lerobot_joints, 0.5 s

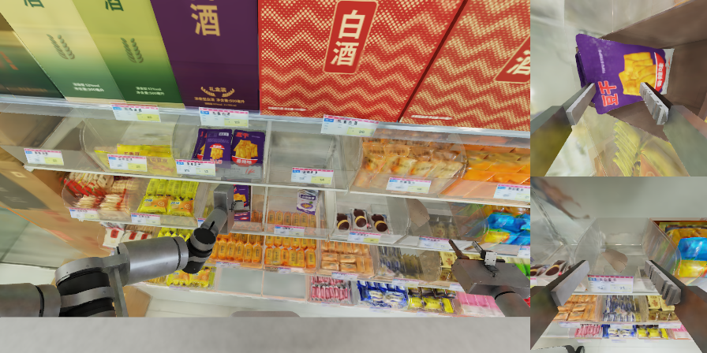R joints 119 -26 -29 84 -66 -72 -17, 357 -584 191, 92 -8 -38, -8 -100 0, 60. L joints -108 -110 151 -24 74 37 -27, 566 112 129, 80 -15 -57, -58 3 -82, 49. Torso joints 333. Base. Camera 84 2 904, 59 0 -81, 0 -100 0
{"right_j1.pos": 119.0, "right_j2.pos": -26.4, "right_j3.pos": -29.4, "right_j4.pos": 83.8, "right_j5.pos": -66.4, "right_j6.pos": -71.8, "right_j7.pos": -17.1, "right_grip.pos": 77, "left_j1.pos": -107.6, "left_j2.pos": -110.1, "left_j3.pos": 151.1, "left_j4.pos": -23.8, "left_j5.pos": 74.4, "left_j6.pos": 37.2, "left_j7.pos": -26.9, "left_grip.pos": 63, "t1.pos": 332.7, "forward.pos": 0.0, "left.pos": 0.0, "turn_left.pos": 0.0}

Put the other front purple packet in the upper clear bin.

{"right_j1.pos": 119.0, "right_j2.pos": -26.4, "right_j3.pos": -29.4, "right_j4.pos": 83.8, "right_j5.pos": -66.4, "right_j6.pos": -71.8, "right_j7.pos": -17.1, "right_grip.pos": 76, "left_j1.pos": -101.4, "left_j2.pos": -108.2, "left_j3.pos": 147.6, "left_j4.pos": -39.9, "left_j5.pos": 63.4, "left_j6.pos": 40.8, "left_j7.pos": -8.0, "left_grip.pos": 46, "t1.pos": 332.7, "forward.pos": 0.0, "left.pos": 0.0, "turn_left.pos": 0.0}
